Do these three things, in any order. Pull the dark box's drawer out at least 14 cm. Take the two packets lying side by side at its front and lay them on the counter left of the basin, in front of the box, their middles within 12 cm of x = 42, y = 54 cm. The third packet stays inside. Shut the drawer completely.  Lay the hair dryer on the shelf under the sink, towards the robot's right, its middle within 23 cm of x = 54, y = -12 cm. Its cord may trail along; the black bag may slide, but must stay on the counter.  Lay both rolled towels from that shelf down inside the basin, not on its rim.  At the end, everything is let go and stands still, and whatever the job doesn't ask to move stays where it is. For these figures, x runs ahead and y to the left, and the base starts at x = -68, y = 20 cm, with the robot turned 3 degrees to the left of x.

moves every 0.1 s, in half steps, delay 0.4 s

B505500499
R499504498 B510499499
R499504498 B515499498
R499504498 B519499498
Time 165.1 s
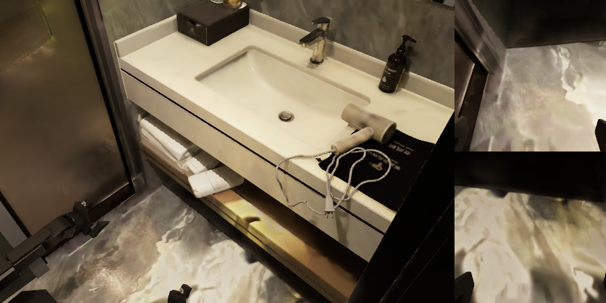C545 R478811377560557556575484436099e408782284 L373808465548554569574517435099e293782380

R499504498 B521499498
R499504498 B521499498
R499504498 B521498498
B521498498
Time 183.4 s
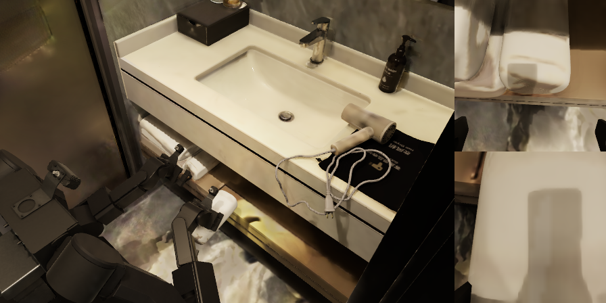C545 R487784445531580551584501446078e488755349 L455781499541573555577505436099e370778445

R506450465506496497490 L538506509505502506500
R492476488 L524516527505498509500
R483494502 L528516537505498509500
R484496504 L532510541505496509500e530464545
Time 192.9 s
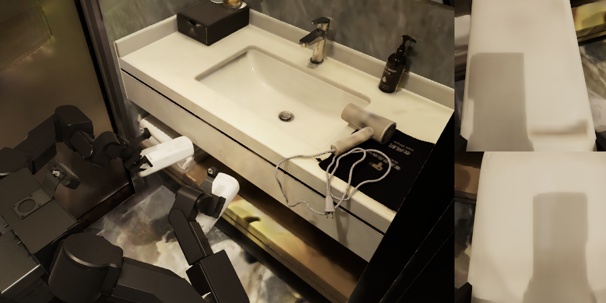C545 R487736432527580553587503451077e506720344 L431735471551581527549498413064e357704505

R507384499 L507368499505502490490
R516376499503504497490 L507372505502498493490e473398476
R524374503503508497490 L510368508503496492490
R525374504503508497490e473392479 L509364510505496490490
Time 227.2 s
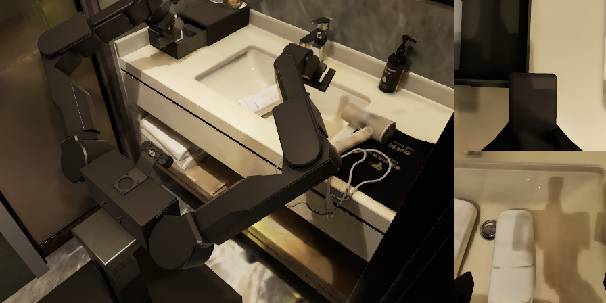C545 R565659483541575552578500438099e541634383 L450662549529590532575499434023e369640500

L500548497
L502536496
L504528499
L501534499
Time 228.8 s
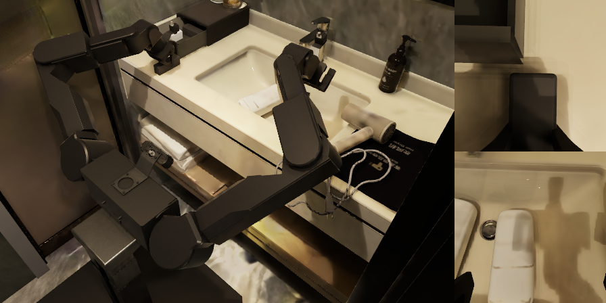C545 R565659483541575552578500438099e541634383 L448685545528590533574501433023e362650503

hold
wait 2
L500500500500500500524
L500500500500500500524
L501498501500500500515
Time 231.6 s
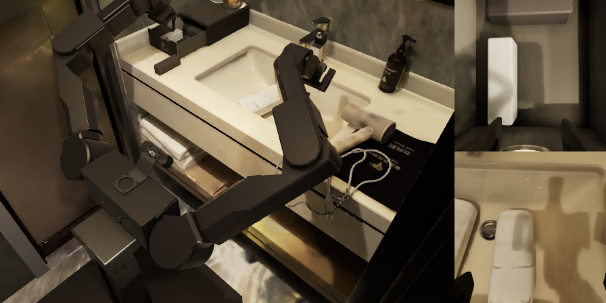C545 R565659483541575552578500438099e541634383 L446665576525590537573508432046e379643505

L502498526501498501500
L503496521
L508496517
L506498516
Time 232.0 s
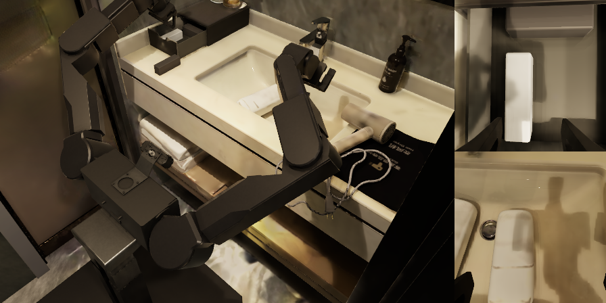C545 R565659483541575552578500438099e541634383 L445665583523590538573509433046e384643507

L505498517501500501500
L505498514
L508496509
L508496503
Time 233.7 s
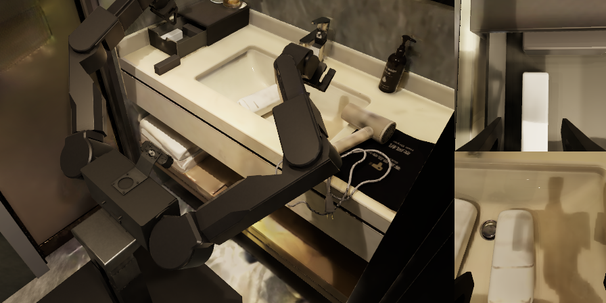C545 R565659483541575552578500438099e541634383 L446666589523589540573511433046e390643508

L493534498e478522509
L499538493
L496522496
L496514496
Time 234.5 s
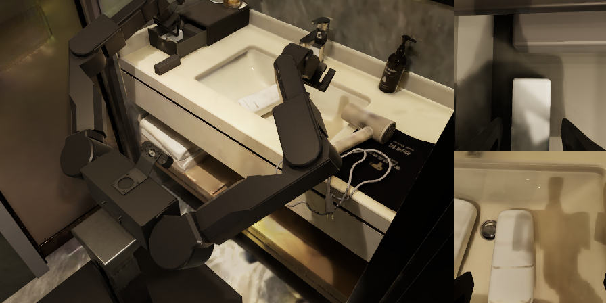C545 R565659483541575552578500438099e541634383 L447678590521590539574512433046e387649511

L493520498
L493514498
L493508498
L493508498
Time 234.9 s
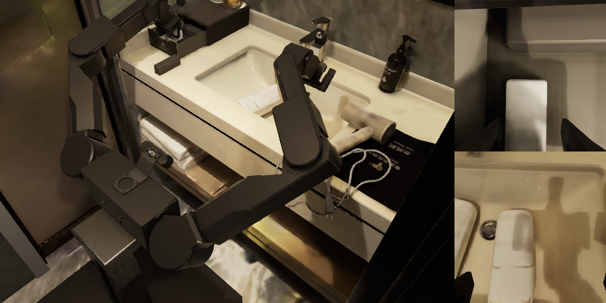C545 R565659483541575552578500438099e541634383 L448680590522589539573512433046e387649512

L493508498
L493506498
L494502500
L499500499
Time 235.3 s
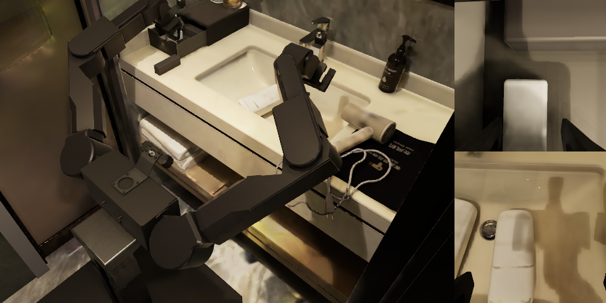C545 R565659483541575552578500438099e541634383 L448681590522589539573512433046e386650512

hold
hold
hold
hold
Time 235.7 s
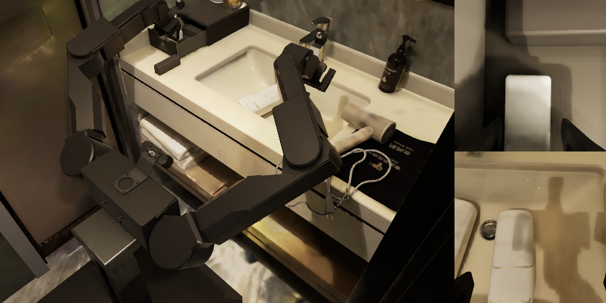C545 R565659483541575552578500438099e541634383 L447682590521590539573512433046e385650512

L500500500500498500495
L500500500501498499495
L500498500500500500490
L500500500499500499490
L500498503499500499490
L500498503501500499490
L498498504501498499490
L499498501500498500490
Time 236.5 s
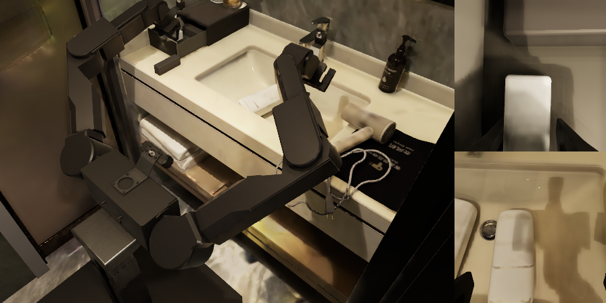C545 R565659483541575552578500438099e541634383 L447682590521590539573512433032e385650512

L499500501500500500495
L500498500500500500495
L501456501500500500495
L506416503500500500505
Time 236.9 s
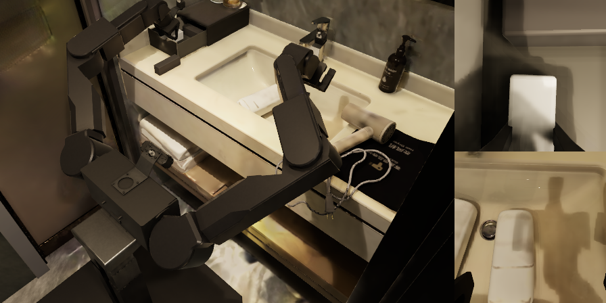C545 R565659483541575552578500438099e541634383 L447682590521589539573512433025e385650512

L515384505
L527368497506500495500
L516396467503498494500
L501426442502496493500
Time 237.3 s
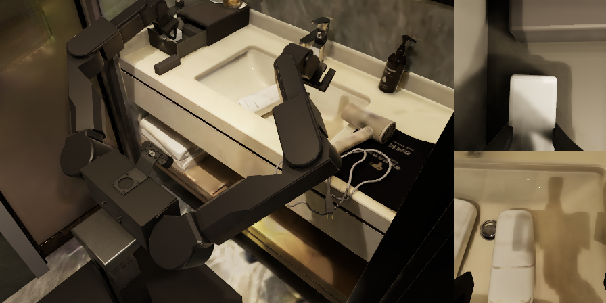C545 R565659483541575552578500438099e541634383 L445680590519591537573512433024e386649511

L490462423500506494500
L480492421497508497500
L474510421494506497500
L488506446499506501500
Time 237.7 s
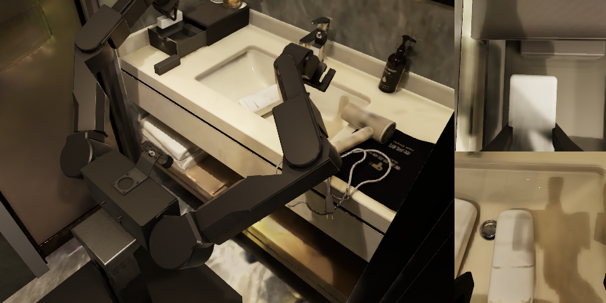C545 R565659483541575552578500438099e541634383 L448658585521590539576510436024e391642507

L490506444500508503500
L482508435497504500500
L471504421497506497500
L480504448
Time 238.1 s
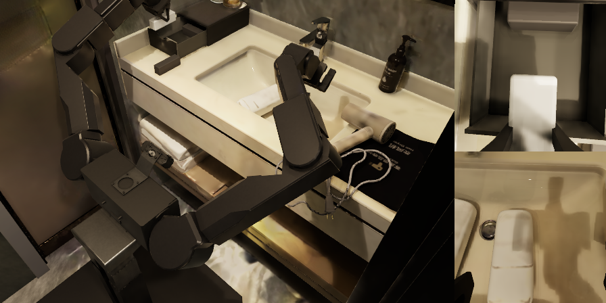C545 R565659483541575552578500438099e541634383 L442656573526589537575505435024e377641503

L487526453499506501500
L486544446496504501500
L481546447497504500500
L493556469
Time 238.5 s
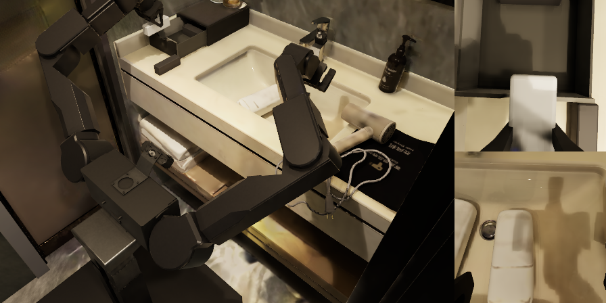C545 R565659483541575552578500438099e541634383 L438656564528589535575502434024e368641499

L506568483500506503500
L505574490500506506500
L502558496e491534517
L502550493e494532517
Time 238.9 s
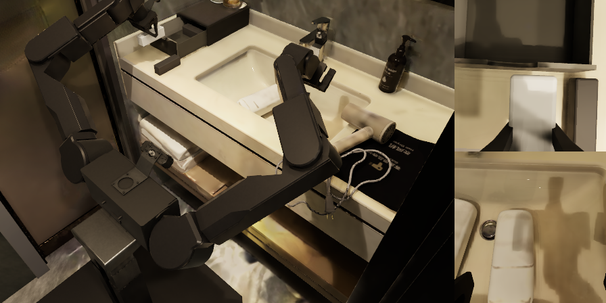C545 R565659483541575552578500438099e541634383 L435663556530590533576499435024e359645498

L509542489
L508536490
L506532492
L505528493
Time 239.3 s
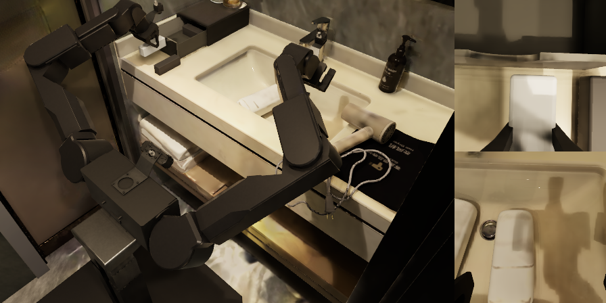C545 R565659483541575552578500438099e541634383 L435673556529590534575501434024e356650500

L503526494
L503526494
L502526493
L502526493
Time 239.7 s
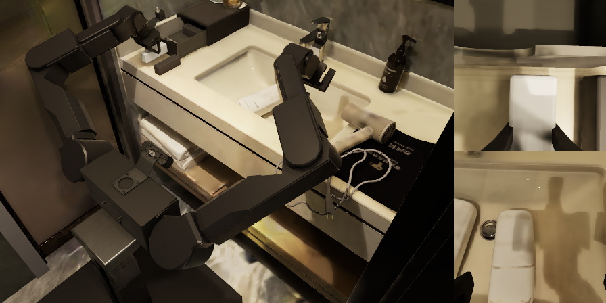C545 R565659483541575552578500438099e541634383 L435679556529590533575500433024e355653501

L502524493e497518508
L502520496e500516508
L505512490
L503502492
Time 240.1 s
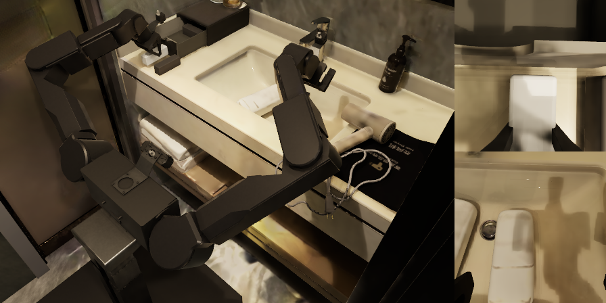C545 R565659483541575552578500438099e541634383 L436681556530589534574500433024e355655502

L503502492
L503504492
L503502492
L503502494
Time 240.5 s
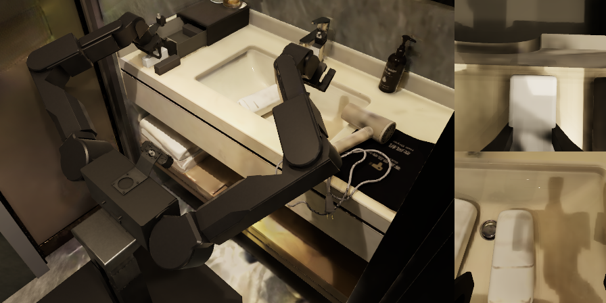C545 R565659483541575552578500438099e541634383 L436684557529590533575500434023e355657503

L500504497
L501502499
hold
hold
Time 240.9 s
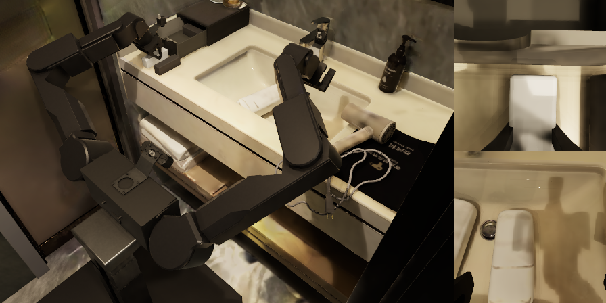C545 R565659483541575552578500438099e541634383 L436684556529590533574501433023e355657503

hold
hold
L500500500500500500524
L500500500500500500524
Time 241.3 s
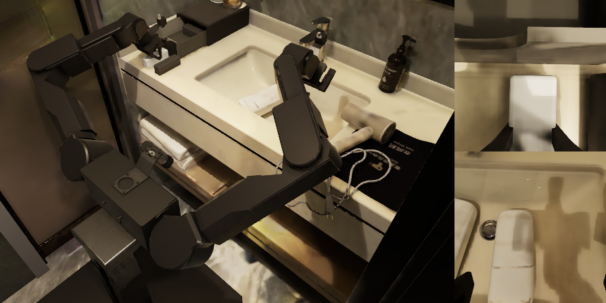C545 R565659483541575552578500438099e541634383 L436684555529590533574501433023e355657503

L500500500500500500515
hold
hold
hold
hold
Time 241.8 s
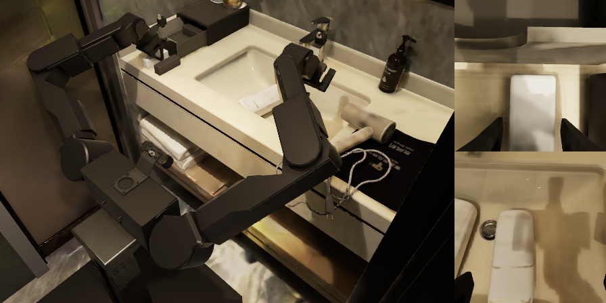C545 R565659483541575552578500438099e541634383 L436684555529590533574501433045e355657503

L501466501
L500432503
L507434537512496486500
L513450561525496474500
L509490570521496478500
L509512573515496481500
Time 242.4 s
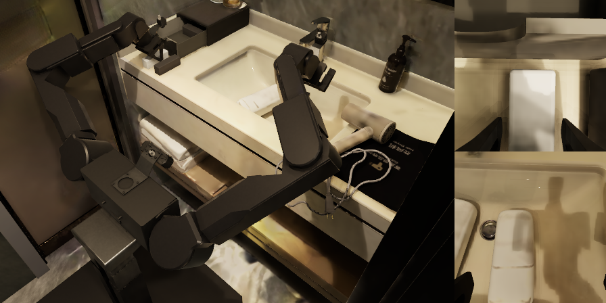C545 R565659483541575552578500438099e541634383 L435683555527591531574501432046e355657503

L521514573511494488500
L529504568506494492500
L523498546503496494500
L535492544504496496500e541498522
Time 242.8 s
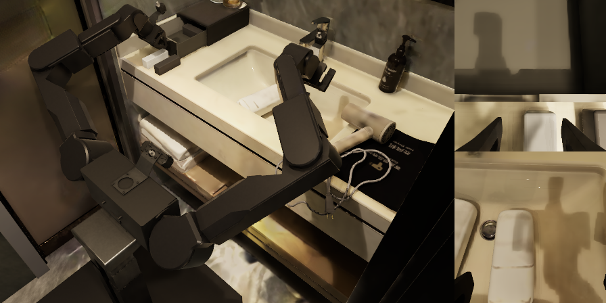C545 R565659483541575552578500438099e541634383 L440675564540580544573501431046e357656503

L540492553507498493500e547502525
L533494546506498495500
L532494544503496494500
L540490556506496492500
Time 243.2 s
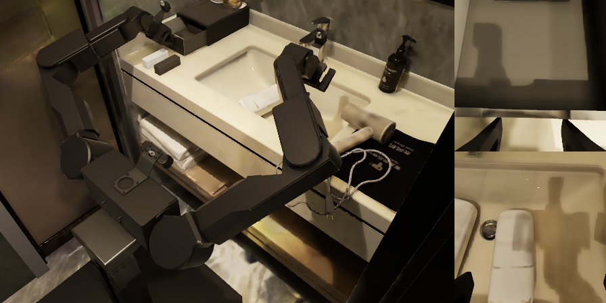C545 R565659483541575552578500438099e541634383 L445677574543576548574500433046e362656507

L532494544504496496500
L533496546504498496500
L538492554508498490500
L529496547505496493500
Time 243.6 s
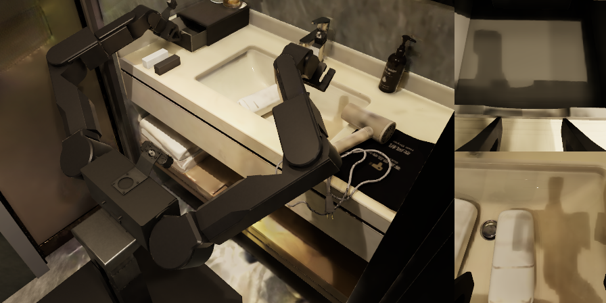C545 R565659483541575552578500438099e541634383 L452677583546572552574500433046e369656510

L521496532
L517492533
L524492538e550506514
L528494537e553506514
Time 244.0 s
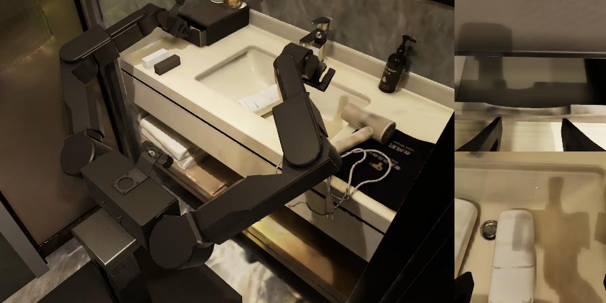C545 R565659483541575552578500438099e541634383 L460677591549568554574501433046e378656513

L517494525
L505494514
L500494508
L498496507
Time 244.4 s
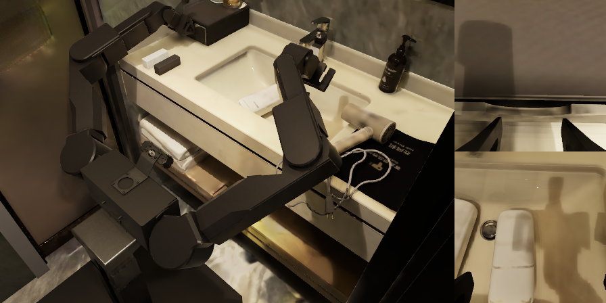C545 R565659483541575552578500438099e541634383 L465677597550568554574501432046e385656515

L485488481
L474480453
L479478444
L477472439503500500500
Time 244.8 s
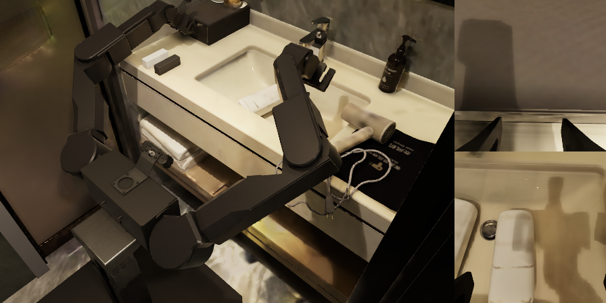C545 R565659483541575552578500438099e541634383 L465677598549568554574501433046e387657515

L484476431
L495478432504504502500
L498478435504500502500e467504490
L499480428503496503500e471504491
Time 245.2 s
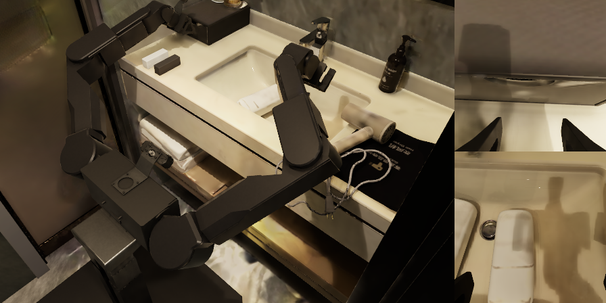C545 R565659483541575552578500438099e541634383 L462675592549568555576499435046e381656514

L510472418503498497500
L508472417504498499500
L504466418507498499500
L504468424507500499500
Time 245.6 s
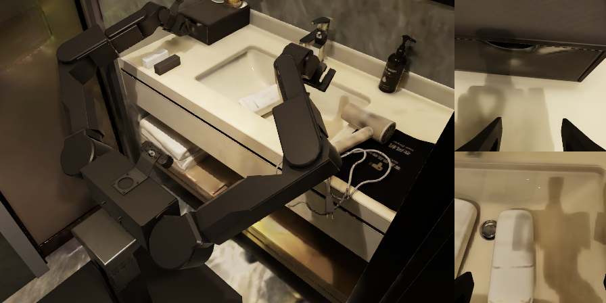C545 R565659483541575552578500438099e541634383 L460670579545568558580499440046e374655511

L503482446
L502484458504500502500
L499484460
L502480458504500502500
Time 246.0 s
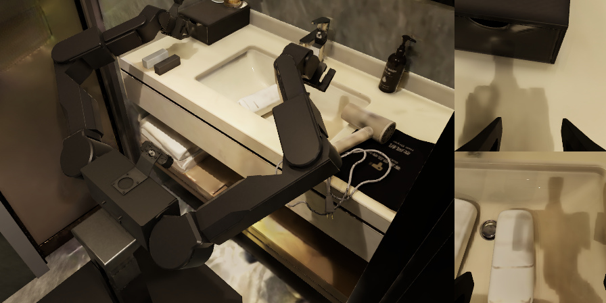C545 R565659483541575552578500438099e541634383 L461666566543566562583499444046e372653510

L505484463
L509486468504502502500
L509490471
L506490473504502502500
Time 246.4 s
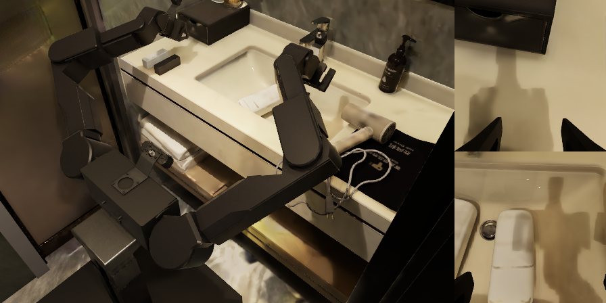C545 R565659483541575552578500438099e541634383 L460664560541566563584498446046e371652508

L504490475
L506488473504500502500
L507490475
L507492480506504503500
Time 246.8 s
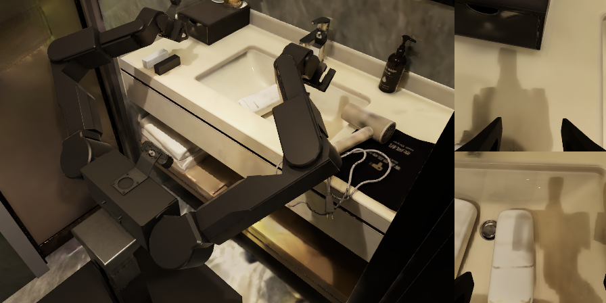C545 R565659483541575552578500438099e541634383 L460662556541566563585498447046e371650508

L502498487
L500498492
L499498493
L499498493
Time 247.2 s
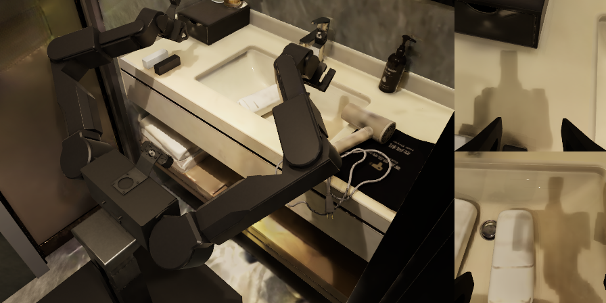C545 R565659483541575552578500438099e541634383 L461661554540565564585498448046e371649507

L499498493
L500498494
hold
hold
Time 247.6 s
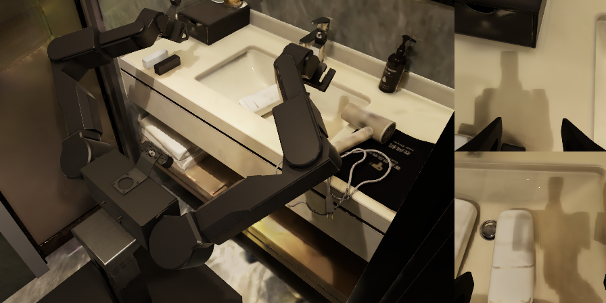C545 R565659483541575552578500438099e541634383 L461661553541565564585499447046e371649507

hold
B502501494
B504503488
B505506483
